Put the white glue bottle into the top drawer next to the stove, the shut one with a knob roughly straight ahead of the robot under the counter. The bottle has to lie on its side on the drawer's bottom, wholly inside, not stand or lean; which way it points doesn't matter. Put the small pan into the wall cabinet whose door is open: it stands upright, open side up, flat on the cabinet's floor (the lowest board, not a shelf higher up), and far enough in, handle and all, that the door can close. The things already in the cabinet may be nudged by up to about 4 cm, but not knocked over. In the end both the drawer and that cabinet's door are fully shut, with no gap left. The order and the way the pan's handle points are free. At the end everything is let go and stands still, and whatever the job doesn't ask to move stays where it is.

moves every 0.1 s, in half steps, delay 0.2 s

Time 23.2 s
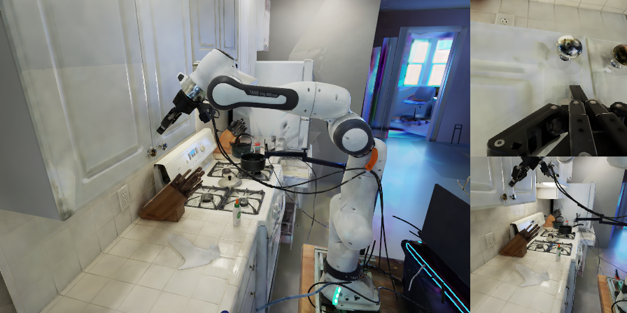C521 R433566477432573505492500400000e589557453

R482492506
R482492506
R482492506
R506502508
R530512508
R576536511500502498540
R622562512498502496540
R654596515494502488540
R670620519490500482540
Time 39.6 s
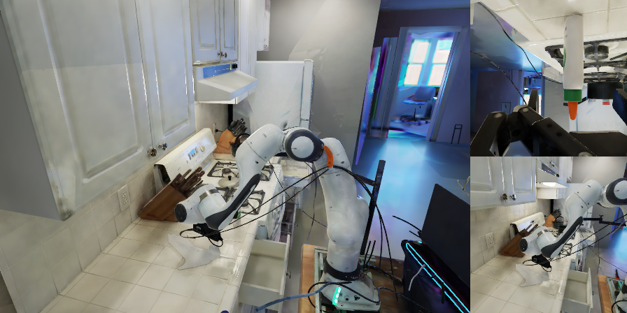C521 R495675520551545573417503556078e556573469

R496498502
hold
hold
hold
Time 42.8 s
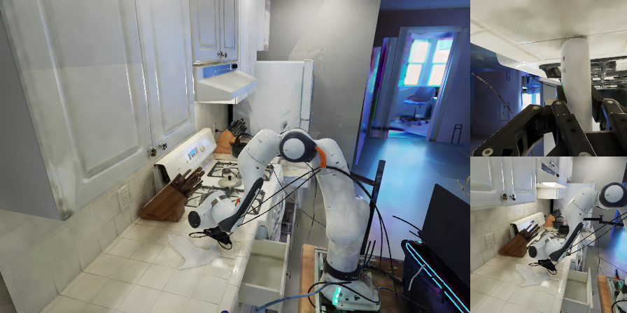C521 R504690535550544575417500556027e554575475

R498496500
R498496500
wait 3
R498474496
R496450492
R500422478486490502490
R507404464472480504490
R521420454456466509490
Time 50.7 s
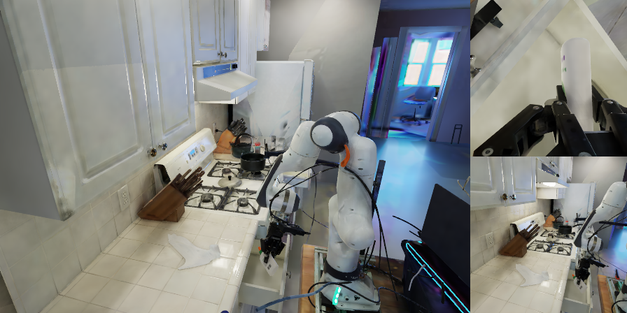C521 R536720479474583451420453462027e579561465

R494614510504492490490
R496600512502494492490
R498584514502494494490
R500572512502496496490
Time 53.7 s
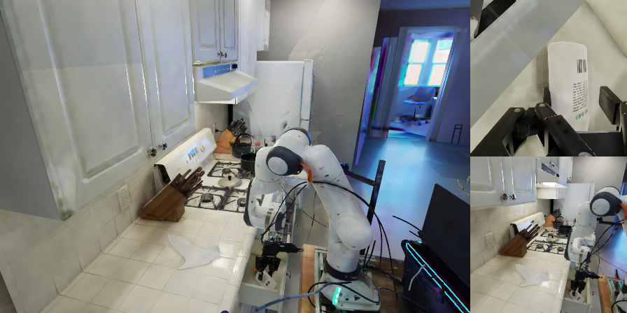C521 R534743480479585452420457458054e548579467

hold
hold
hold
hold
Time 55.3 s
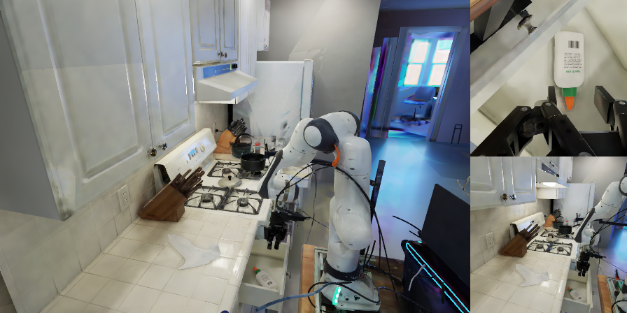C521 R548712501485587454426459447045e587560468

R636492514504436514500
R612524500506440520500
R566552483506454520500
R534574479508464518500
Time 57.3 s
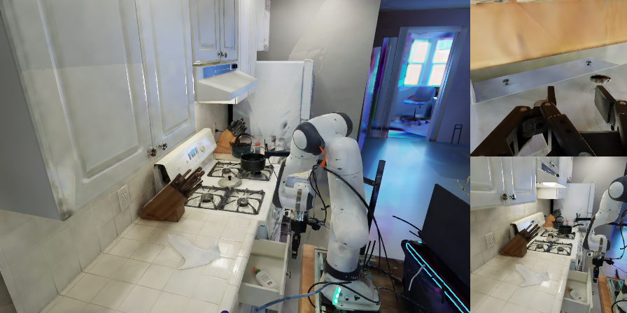C521 R571727499487590459470457415045e576563473

R496496498
R496496498
R498496500
R498496500
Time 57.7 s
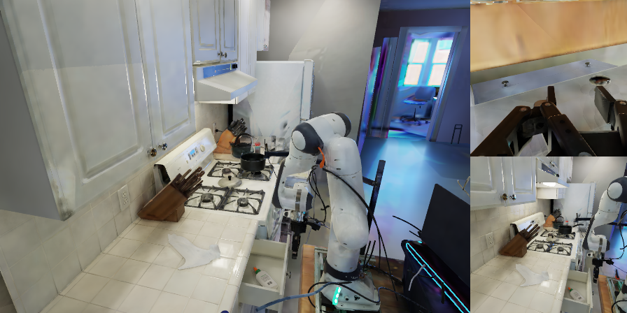C521 R571727499487590458470456415045e576564474

R498496500
R498496500
R498496500
R498496500
R498496500
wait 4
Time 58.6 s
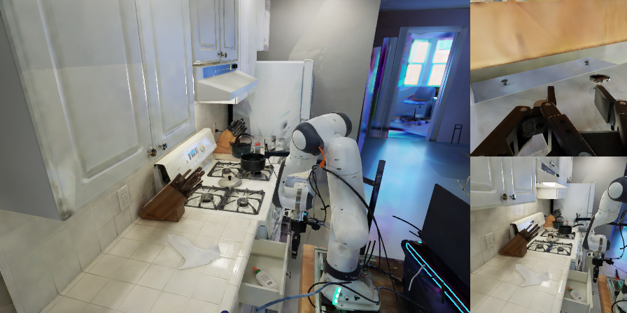C521 R570727499486590458470456416045e576564473

R502500496
R502502496
R492502488502496500500
R480502480504494502500
R468504475506492504500
R460506471510492506500
R454508471514494506500
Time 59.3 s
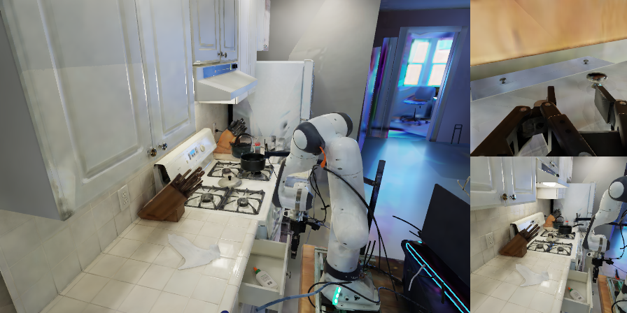C521 R568726498485589457472455415045e577563473

R451508469516494506500
R437508467516498508500
R421506467518502512500
R412514473520504516500
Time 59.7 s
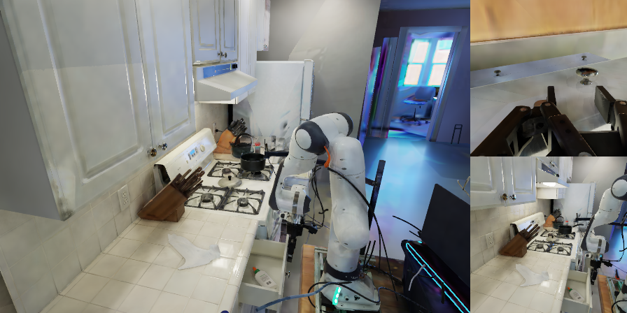C521 R562727493483590461475458413046e577562471

R410522477518504518500
R412538487516506518500
R416554497514506518500
R412562511514508520500
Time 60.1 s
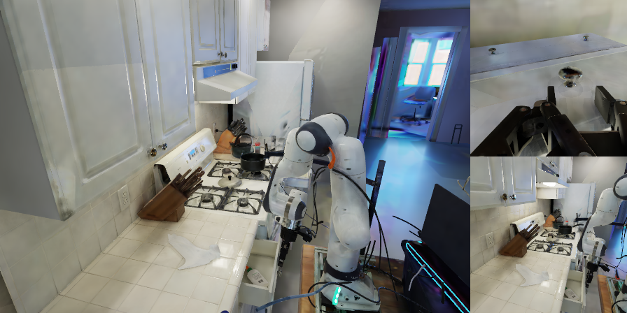C521 R549729488471590468475461411046e573563468

R404568518512508522500
R398560526510508524500
R396550530510508526500
R406540530508506522500
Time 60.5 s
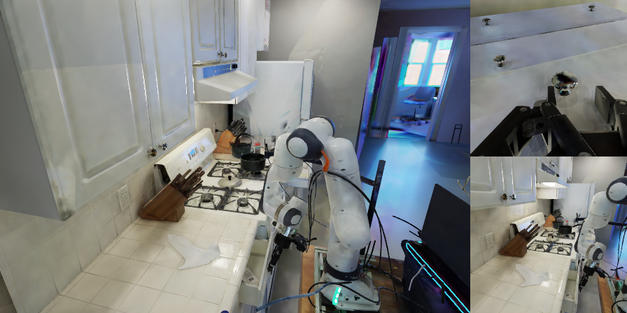C521 R537734488458587476475463411046e564568468

R420534527508506518500
R436528523506504510500
R446526519506502506500
R454524517
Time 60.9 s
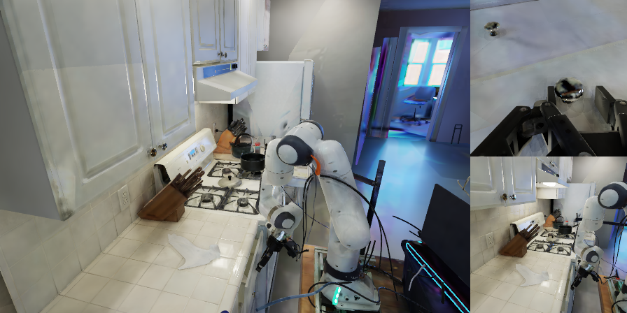C521 R525736491448583480476463410046e557572469

R456522515504502504500
R458522515
R458522513
R468522511
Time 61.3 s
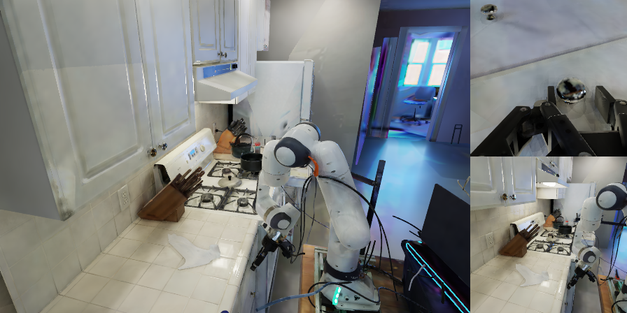C521 R520736493445582481476463410046e555573469

R470520508
R470518508
R470518508
R470518508
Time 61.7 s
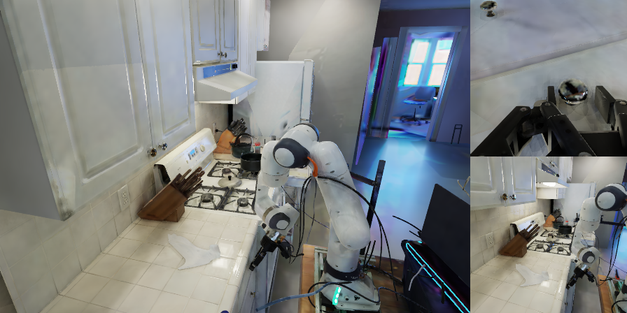C521 R519737493446582481476463410046e554574469

R470518508
R470518508
R470518508
R488508504502500498511
R506498502500498494511
R530480500500496490540
R554464497498496486531
R572442505498498484530
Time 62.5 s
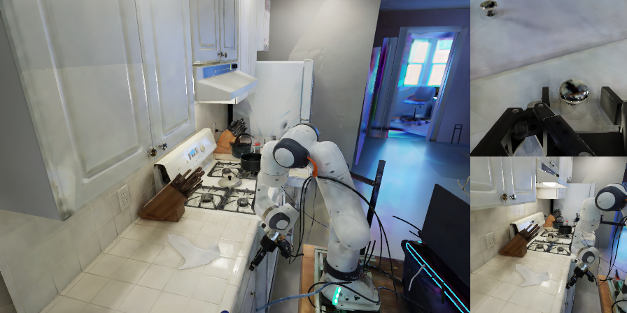C521 R519737493446582480478464410057e556573469

R580424509496500484521
R570422507498502486512
R556428505498502490500
R536452495498504494500
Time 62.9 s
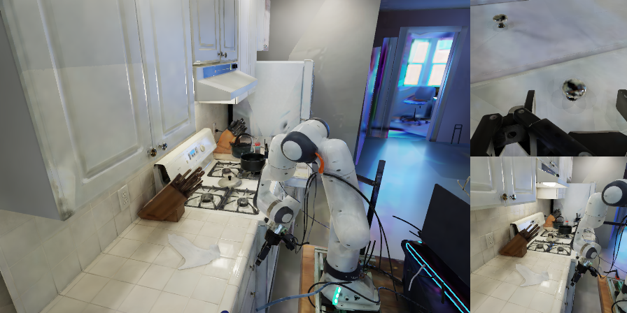C521 R529729497453585478478464409087e565567469

R524474490498504494500
R520492488500502494500
R520504490500502492500
R518508492500502490500
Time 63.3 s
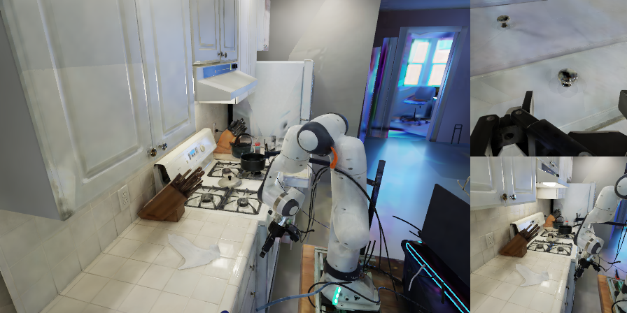C521 R531722497452585477478463410087e575562468

R518508494500502490500
R512506494500502492500
R506504494
R500502494
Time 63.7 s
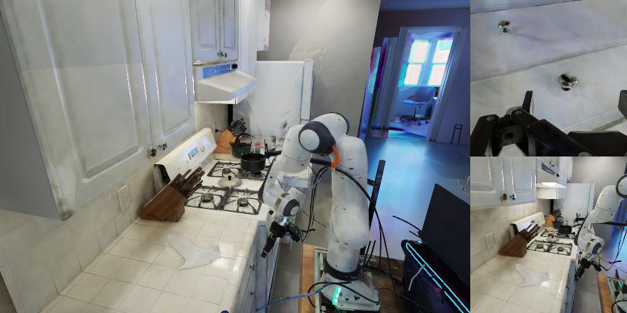C521 R533723497454586477476464410087e576562467

R498500496
hold
hold
hold
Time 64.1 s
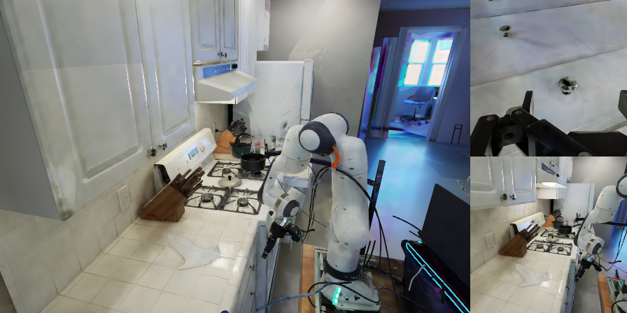C521 R533723496455587477476464410087e576562467

hold
hold
hold
hold
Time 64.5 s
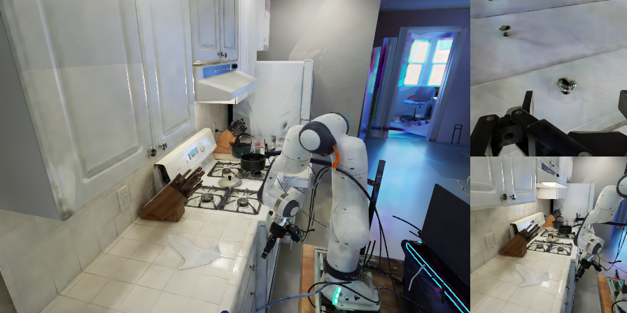C521 R533723496455587477476464410087e576562467

hold
hold
hold
hold
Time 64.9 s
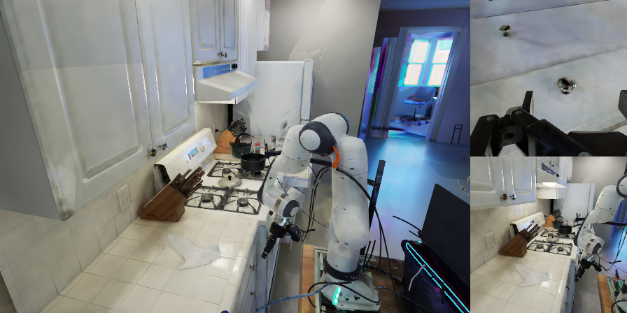C521 R533723496455587477476464410087e576562467

hold
hold
hold
hold
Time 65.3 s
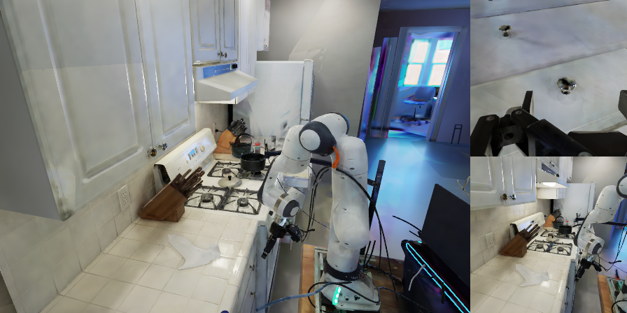C521 R533723496455587477476464410087e576562467

done
